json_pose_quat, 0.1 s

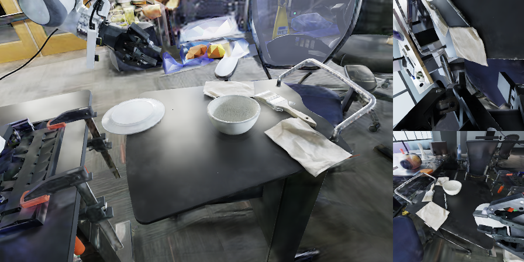R 407 298 133, 81 -31 -51, -34 46 -82, 46. Camera 334 -423 388, 19 76 -62, 95 -30 -9
{"arm": {"position": [0.407, 0.298, 0.133], "rotation": [0.342, -0.374, 0.783, -0.361], "gripper": 0.046}}

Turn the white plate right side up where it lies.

{"arm": {"position": [0.410, 0.326, 0.097], "rotation": [0.373, -0.381, 0.753, -0.385], "gripper": 0.041}}
